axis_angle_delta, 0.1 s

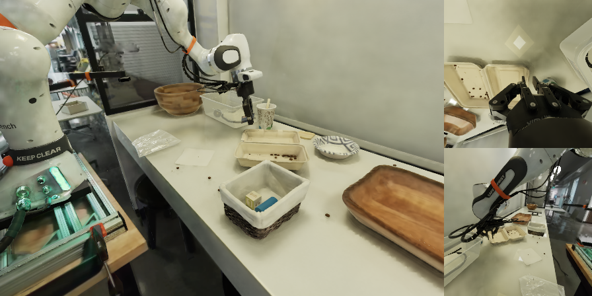R 700 -95 70, 2 -22 -97, 80 59 -11, 26. Camera 19 -688 405, 58 68 -46, 74 -67 -5

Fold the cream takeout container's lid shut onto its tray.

position: 0.7 -0.9 -2.0; rotation: -0.67 0.74 -0.01 8.5; gripper: 2.7
